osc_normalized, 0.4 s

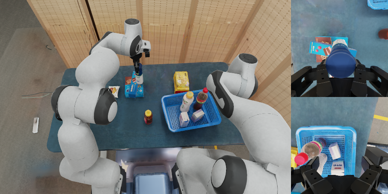R 327 -411 296, 0 0 -100, -99 -11 0, 85. L 598 36 290, -2 0 -100, -100 -3 2, 42. Camera -121 2 1122, 51 -1 -86, -6 -100 -2

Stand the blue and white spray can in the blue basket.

[0.000, 0.000, 0.000, 0.000, 0.000, 0.000, -1.00, -0.390, -0.535, 0.001, -0.002, -0.005, 0.045, 0.95]
